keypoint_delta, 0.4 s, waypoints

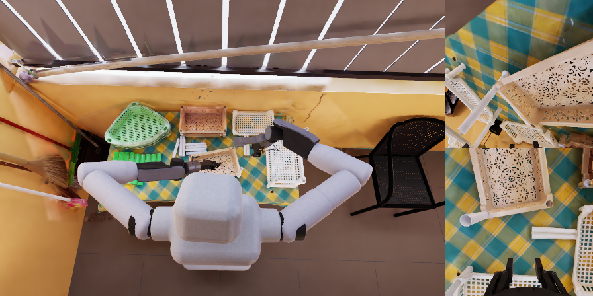R 174 1120 348, -21 98 -1, -2 0 100, 31. L -16 1155 290, 66 69 29, -73 49 48, 26. Camera 1309, 1 95 31, 100 -1 0

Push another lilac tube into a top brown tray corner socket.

R500500500500500496500500505 L444509503484505510485477571
